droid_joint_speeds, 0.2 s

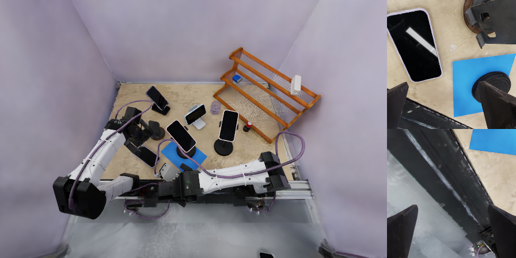R joints 97 102 86 -65 19 36, -5 33 135, 29 18 -94, 83 -53 16, 88. L joints -11 66 52 -60 -7 -58, 211 255 127, 29 6 -96, 71 -68 17, 88. Camera -108 12 855, 48 0 -88, 0 -100 1

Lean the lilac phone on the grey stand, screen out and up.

[0.00, 0.00, 0.01, -0.01, 0.00, -0.01, 0.00, -0.05, 0.05, -0.20, -0.01, -0.05, -0.26, 0.00]
